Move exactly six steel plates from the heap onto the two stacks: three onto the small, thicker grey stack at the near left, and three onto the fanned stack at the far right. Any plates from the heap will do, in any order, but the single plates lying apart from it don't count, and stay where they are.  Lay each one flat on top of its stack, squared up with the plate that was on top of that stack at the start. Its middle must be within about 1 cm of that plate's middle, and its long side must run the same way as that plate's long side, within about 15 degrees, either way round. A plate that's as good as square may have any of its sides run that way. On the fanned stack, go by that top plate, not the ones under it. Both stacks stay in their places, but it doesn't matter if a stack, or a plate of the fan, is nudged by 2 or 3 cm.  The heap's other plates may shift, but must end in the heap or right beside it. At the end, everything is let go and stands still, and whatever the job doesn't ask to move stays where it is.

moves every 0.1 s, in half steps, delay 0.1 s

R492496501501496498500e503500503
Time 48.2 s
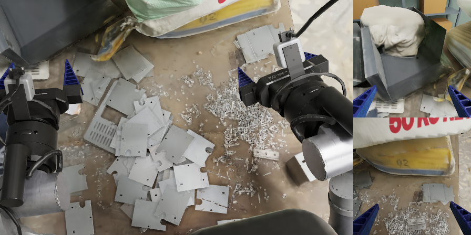C575 R546721339466557575591500541104e584718241 L438724338491528596600501509104e457719208

R466488500507484498500e511498509
R430480498513468498500e521494518
R400474491518456494500e532490527
R377474474521444491500e540486537
R361480450521434491500e546480542
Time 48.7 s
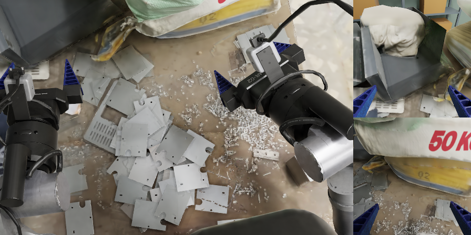C575 R522715335441549565569489571104e592715247 L438724338491528596600501509104e457719208

R361492426519430493500e552474547
R370508402516426493500e558468549
R391528381512428492500e559460551
R420546371506432492500e562452550
R451562369498438493500e561444549
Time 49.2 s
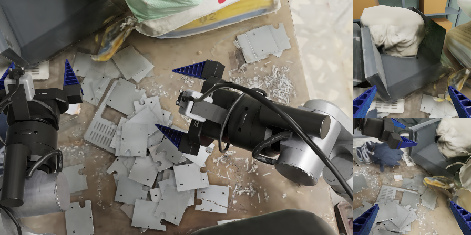C575 R494718308415546526516477596104e605706257 L438724338491528596600501509104e457719208

R487570383491448492500e560438546
R515574400487460491500e557434541
R539574423485472490500e554430535
R558574447485482490500e550428527
R570568473485494490500e546430521
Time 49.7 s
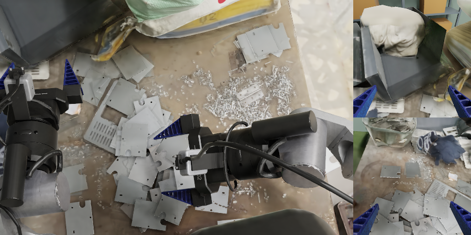C575 R499735284415551490482488598104e619689267 L438724338491528596600501509104e457719208

R576562494486504488500e540432515
R576554510489510488500e532438512
R572546520492512488500e526446506
R564538523495512488500e520456504
R550526522498510490500e514468502
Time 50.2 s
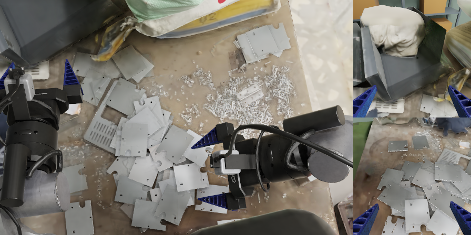C575 R518748287420559492490499599104e628674270 L438724338491528596600501509104e457719208

R531516513498506496500e508482499
R512508505e503494500
R503504503
hold
hold
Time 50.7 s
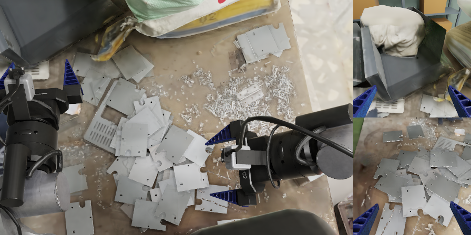C575 R521749288420560493492500600104e628673271 L438724338491528596600501509104e457719208

hold
R490526499501496496464
R481550497501492490464
R471572494499488486478
R467588495499488483500
R473572495499492489500
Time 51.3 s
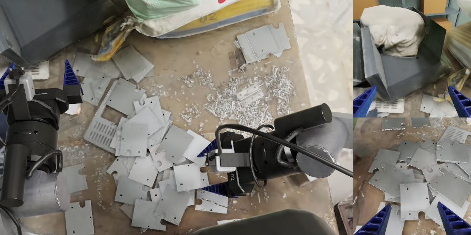C575 R515764287427567487484501599068e621679275 L438724338491528596600501509104e457719208

R483550499500496494500
R487540500
R487536500
R493520499
R500508497
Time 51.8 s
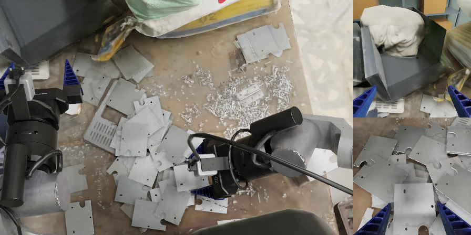C575 R511773287429569486482502598068e613686277 L438724338491528596600501509104e457719208

R503504497
R503504497
R503502497
R503502497
R501502498
R501502498
R501502498
R501502498
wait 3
R503502500
R501504498
R501504498500500500479
R503502500500500500479
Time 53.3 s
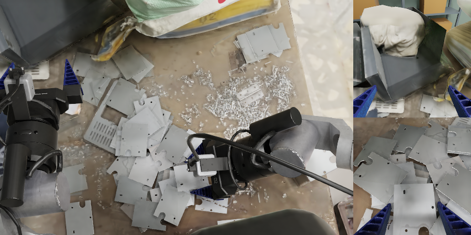C575 R511773286428568486482502598059e613687276 L438724338491528596600501509104e457719208

R503502503500500500489
R503502503500500500491
R503502503501500498491
R502502504501500498491
R502502504
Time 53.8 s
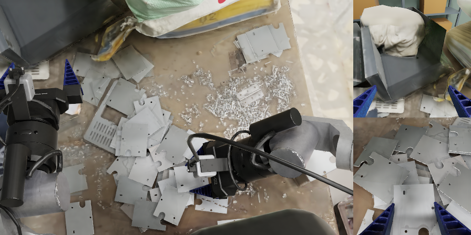C575 R511773286428568486482502598057e613687276 L438724338491528596600501509104e457719208

R503502503
R503502503
R502502504
R503502503
R503502503
R502502504
R503502503
R503502503
R502500504
R502500504
R503502503
R503502503
R512490489
R519478474503500497490
R517448499505508491490
R511422530509516489490
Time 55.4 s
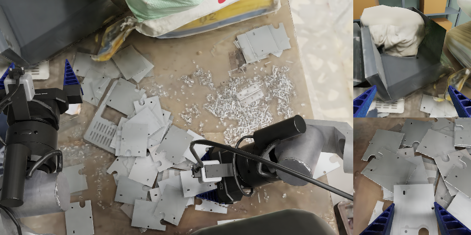C575 R516771283432573488486503599057e617684275 L438724338491528596600501509104e457719208

R525440579508532497490
R542474607505546504490
R558496623505554504490
R557498625505556504490
R555496623503554505490
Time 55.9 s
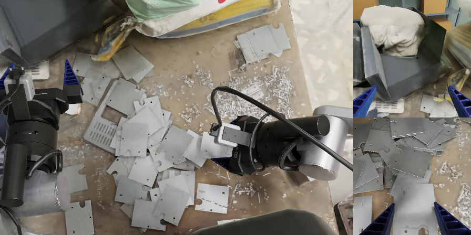C575 R528765309436574519527499596057e623679272 L438724338491528596600501509104e457719208

R557494625503554505490
R557494625505556504490
R558496623505556504490
R556496622503554505490
R559494624503554503490
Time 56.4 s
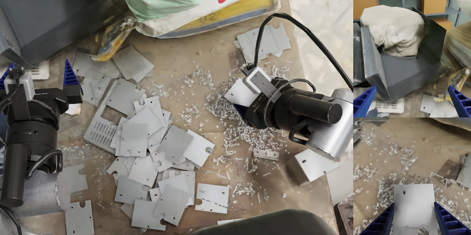C575 R544766340452572549571499571058e622686268 L438724338491528596600501509104e457719208

R558494623503554503490
R554492622505554504490
R540490595505540504490
R527488567503528503490
R512490539503514503490
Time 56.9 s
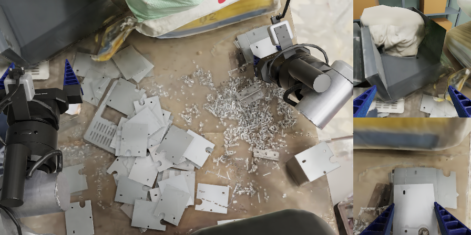C575 R558767365475572565593499536058e613693270 L438724338491528596600501509104e457719208

R496488517
R494488508
R494488508
R494488508
R494488508
R493490505
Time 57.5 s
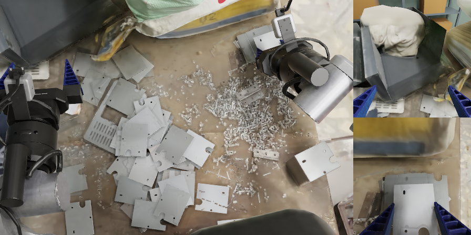C575 R558767366476571566594499535058e611694271 L438724338491528596600501509104e457719208

R496494505
R499496502
hold
hold
hold
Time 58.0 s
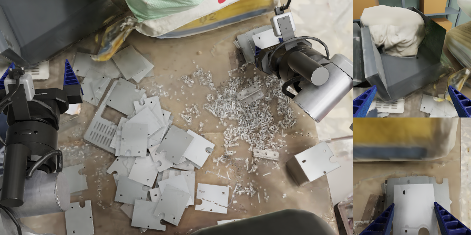C575 R558766367475571566594500535058e610694272 L438724338491528596600501509104e457719208

hold
R494518519
R486534538
R486536535
R495534525
R498520512
R499506502
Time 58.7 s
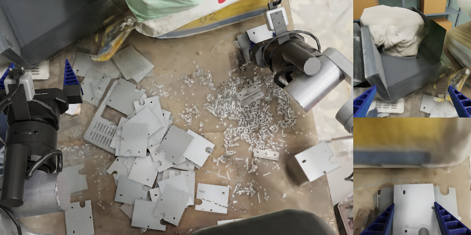C575 R555773374475571566594500535058e603695275 L438724338491528596600501509104e457719208

hold
hold
R499500502500500500514
R499500502500500500513
R497500500500500500508
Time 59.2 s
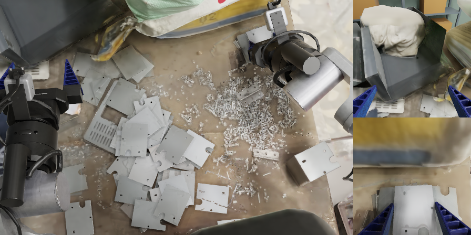C575 R555773374475570567594500535069e603695275 L438724338491528596600501509104e457719208

hold
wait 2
R504484493
R506466484
R514456468
R516454451
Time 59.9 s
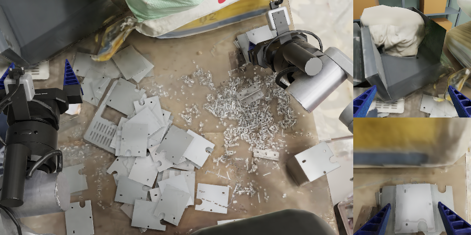C575 R557767370476571566594500535069e607694273 L438724338491528596600501509104e457719208

R515464455
R507474467
R504488483
R502496494
hold
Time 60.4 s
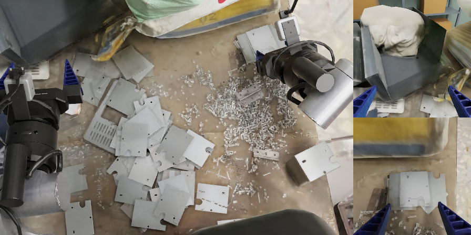C575 R559762363475571566594500535069e615693268 L438724338491528596600501509104e458719207

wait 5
L515514495496502499500e503500497
L552550479483506499500e508502488
L599592455466512497500e517504477
L630618427454514495500e523504470
L637620404451512495500e527502462
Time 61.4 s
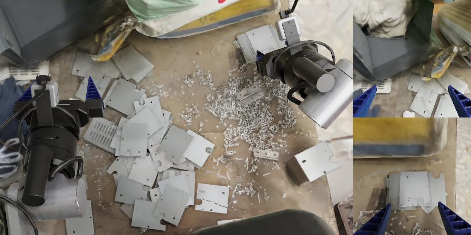C575 R559762363475571566594500535069e615693268 L455741329497549587600501502104e460719203

L629606389453510497500e527502460
L609584388459506499500e527500462
L581556406469502500500e522498469
L552530439480502499500e514498480
L522508477493502499500e506500492
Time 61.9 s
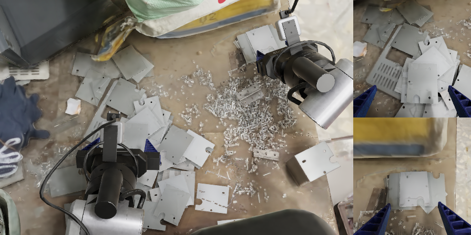C575 R559762363475571566594500535069e615693268 L478761304501575566600500498104e465719196

L505500497
hold
hold
hold
L501500498500500500464
L500500500500500500464
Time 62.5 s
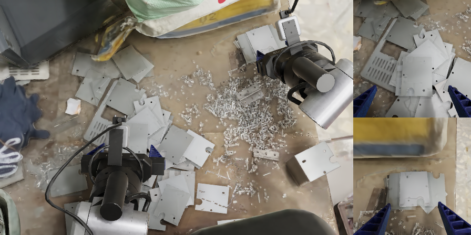C575 R559762363475571566594500535069e615693268 L479761304502575566600500498090e466719195

L502498501500500500478
hold
hold
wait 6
L502508504501500498500e500500497
L505526515504502498500e500500500
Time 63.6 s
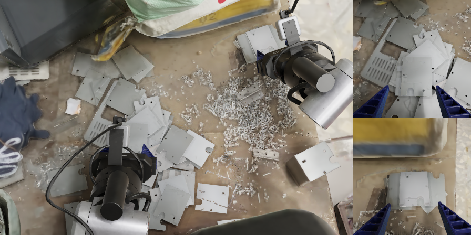C575 R559762363475571566594500535069e615693268 L480762305502574567600499497069e466719196

L508550525505504497500e499500502
L506562526508504497500e497500503
L503558521507502498500e497500503
L501544508501502498500e497500503
L499522502e499500502
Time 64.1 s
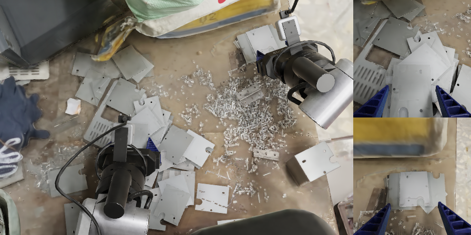C575 R559762363475571566594500535069e615693268 L482773310506570571600497494069e466719196

L494506500
L496502499
L496502499
L496502499
L496502499
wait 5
L500502500500500500479
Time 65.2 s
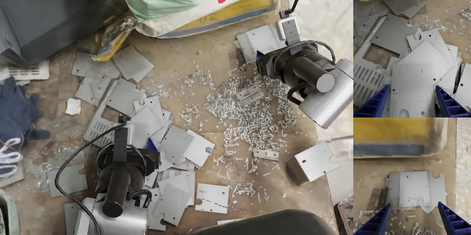C575 R559762363475571566594500535069e615693268 L481773310506570571600497494069e466719196

L500502500500500500479
L500500500500500500489
L500500500500500500490
L500500500500500500490
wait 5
L502494501e502500501
L500474503496500502490e498502512
L502452504493500502490e495502522
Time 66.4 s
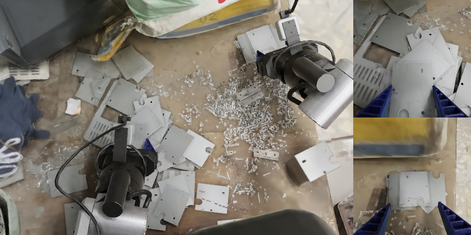C575 R559762363475571566594500535069e615693268 L481773309506572569600498494059e465719198

L503434508495500503490e492502528
L503440503495500503490e492502528
L505456504e494500519
L503478503e498500506
L504492501
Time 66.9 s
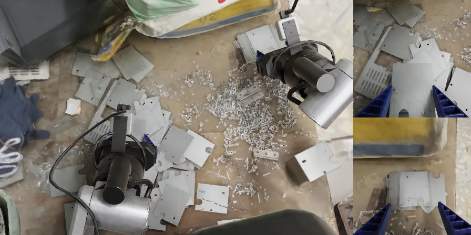C575 R559762363475571566594500535069e615693268 L481762310504575566600500495059e464720202

L504498501
L503498500
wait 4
L500502497e501500496
L493510484500498497490e505500478
L484520463500496494490e508498454
L473526445498494493490e512492434
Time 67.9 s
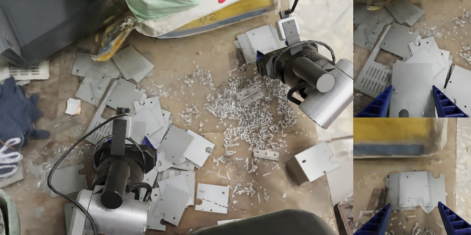C575 R559762363475571566594500535069e615693268 L480763306505575566600497496059e465719196

L463530429498492493490e515486418
L455530417499488492490e520478406
L447526405500486494490e523468399
L438520397498486499490e526458399
L435512394499486502490e529448401
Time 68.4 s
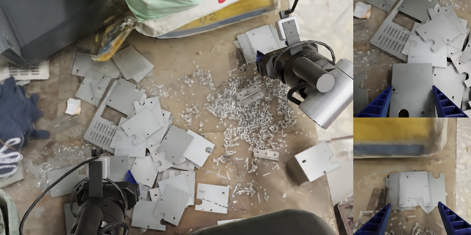C575 R559762363475571566594500535069e615693268 L469770285503575567600492504059e470712174

L434504396499484504490e530442410
L438498400499484507490e529438420
L445492408498488509490e529440432
L453490423498490509490e524446447
L463488445499492507490e518458463
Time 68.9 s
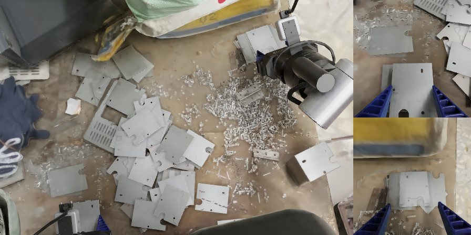C575 R559762363475571566594500535069e615693268 L454769261491575566599498516059e477699155

L479492466499496504490e510476479
L489496485e504490493
L495500496
hold
hold
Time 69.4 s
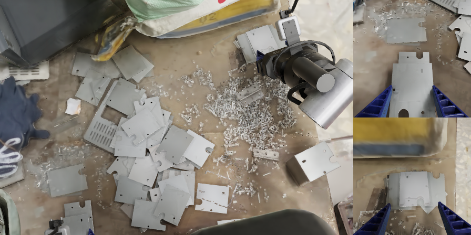C575 R559762363475571566594500535069e615693268 L452768257489575566598499518059e478696153

hold
L496516523499502502490
L495530549
L497534547500502500490e457540535
L497534531e446524520
L502520513
L505506504
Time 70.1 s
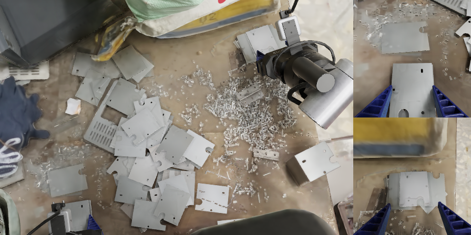C575 R559762363475571566594500535069e615693268 L451775265489575565599500516059e472702158

hold
hold
hold
L500502500500502500514
L500502500500502500509
L502500501500500500505
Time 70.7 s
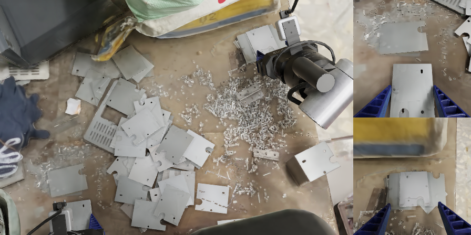C575 R559762363475571566594500535069e615693268 L451775265489575565599500516068e471702158

hold
hold
hold
L501476493
L500452487
L499446486e471474475
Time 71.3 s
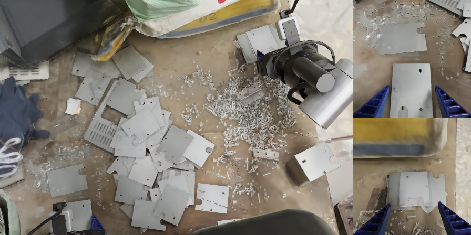C575 R559762363475571566594500535069e615693268 L452770264490575565599500516068e471701157

L499452486e465474476
L504474493
L501492498
hold
hold
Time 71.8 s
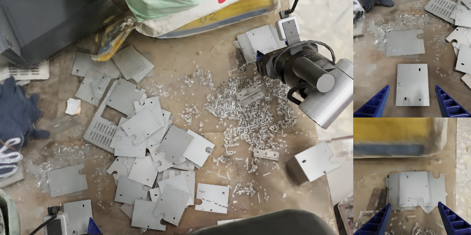C575 R559762363475571566594500535069e615693268 L451764263489575565599500516068e467699155

L506502505498502499500e496504505
L522508524500508497500e495522522
L544514553500518497500e492542546
L567520576498528496500e493560570
L590514595500536494500e491566590
L606506604501542496500e491564606
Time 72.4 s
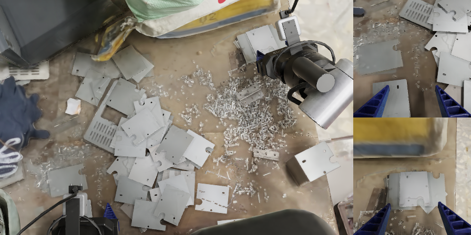C575 R559762363475571566594500535069e615693268 L465768277505576565600497496068e465708167

L617492603503548497500e493556615
L621482595503552500500e497544618
L616474583503550503500e500532613
L601470563503544503500e503520598
L579474543503536503500e504510575
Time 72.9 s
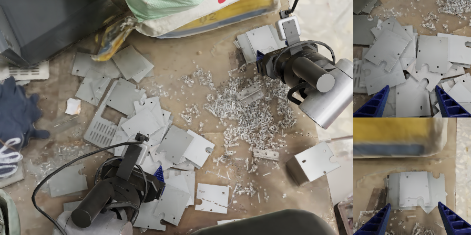C575 R559762363475571566594500535069e615693268 L495764298532575558589498453068e464718192

L546484526503522503500e502504547
L519494511502508501500e500502518
L506500502
hold
hold
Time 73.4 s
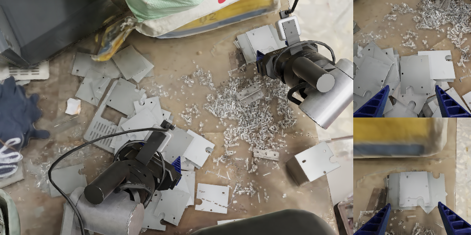C575 R559762363475571566594500535069e615693268 L500762302536575555584500445068e464720202

hold
L509516508498500496500e498500509
L525548524495498490500e495500525
L531574532492496491500e492500538
L520566523492496494500e492500530
L508534509e495500515
L500510503
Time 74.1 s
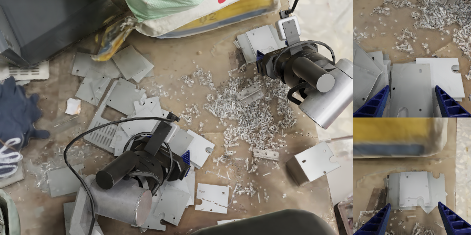C575 R559762363475571566594500535069e615693268 L506774307540575553585492448068e463720206

hold
hold
hold
L498500499500500500479
L498500499500500500479
L497500500500500500489
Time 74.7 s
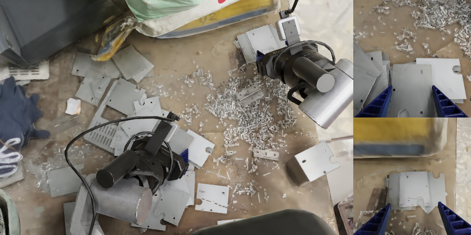C575 R559762363475571566594500535069e615693268 L506774307540575553585492448058e463720207

L498500499500500500490
L498500499500500500490
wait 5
L500482500502500504490e500500500
L499450502507500511490e501500498
L505436504511500512490e503500500
L507460504506500505490e503500500
L507488501
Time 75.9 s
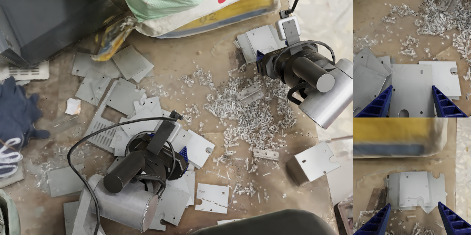C575 R559762363475571566594500535069e615693268 L505766307534575556585500448058e463720206

L506496502
L506496502
L506496502
L504496501
L503498503
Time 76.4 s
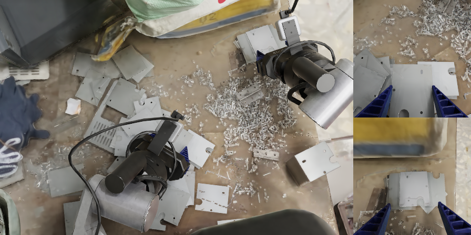C575 R559762363475571566594500535069e615693268 L505765307534575556585500448058e463720206

hold
hold
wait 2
L495502496e499500492
L485506487501492496490e501500474
L467510474499482492490e504500449
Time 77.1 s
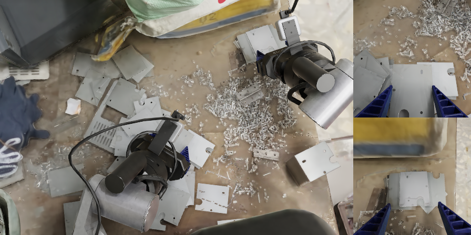C575 R559762363475571566594500535069e615693268 L505765306535574557586498450058e464719203

L446516459498476490490e510496427
L428516446498468490490e514490410
L414518432499464492490e520480396
L402514421500460494490e524470389
L392512408497458497490e528460390
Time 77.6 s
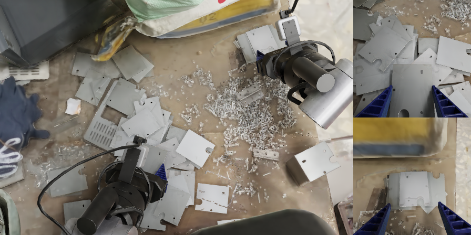C575 R559762363475571566594500535069e615693268 L486769292523572565597490476058e468715182

L389504400497460503490e531448393
L390498395496462507490e532440401
L397492396497466510490e533438412
L409486404497472510490e530438428
L424484417497478510490e525444443
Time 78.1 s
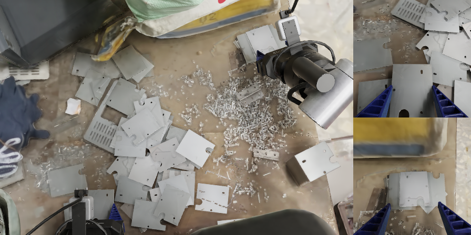C575 R559762363475571566594500535069e615693268 L460769267498574567600495509058e476703159

L444482439498484509490e518456460
L467488461498492506490e511474478
L485494484e505490491
L494498495
hold
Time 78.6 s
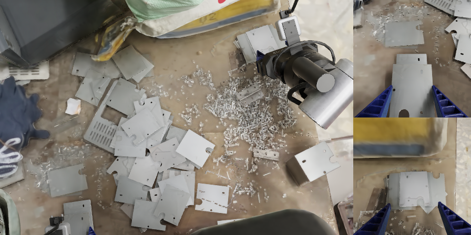C575 R559762363475571566594500535069e615693268 L452766258490575565599499516058e479697153

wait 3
L495518522
L492536543
L493542539
L496540526e455524519
L498524512e459510505
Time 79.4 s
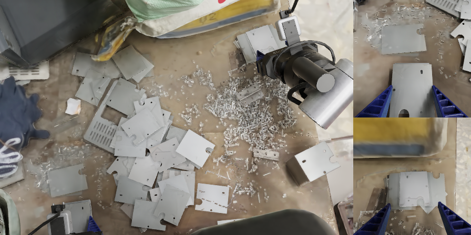C575 R559762363475571566594500535069e615693268 L450773265489575566599499517058e477702158

L505508504
hold
hold
L500502500500500500514
L500502500500500500510
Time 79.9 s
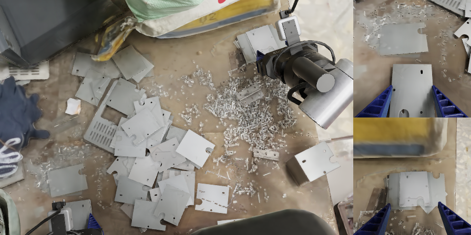C575 R559762363475571566594500535069e615693268 L451774266490575566599500516061e473702158

L501502498500500500506
hold
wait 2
L501478493
L502454486
L502444488e471476475
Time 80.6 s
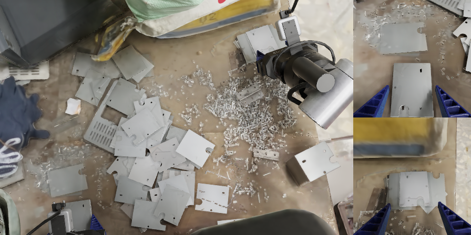C575 R559762363475571566594500535069e615693268 L451770264490575565599500516068e472701157

L499448489e460476476
L504470495
L503490500
hold
hold
